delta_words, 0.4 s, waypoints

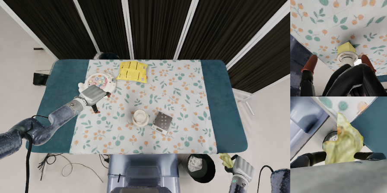R 472 791 -75, -14 98 15, 73 0 69, 48, tips -11 88 127, -23 129 145, -27 74 91, -40 77 73, -56 76 66. L -221 635 224, 38 91 -18, 42 1 91, 84, tips 27 64 143, 42 143 154, 35 73 86, 44 77 67, 58 79 57. Camera 847, 0 92 39, 100 0 0

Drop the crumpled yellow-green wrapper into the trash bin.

R right 24 down 41 near 36 tipnear 2 cw 1 tipright 2 close 47t500500501i500501500 L tipaway 0 open 5t500500500i500500500
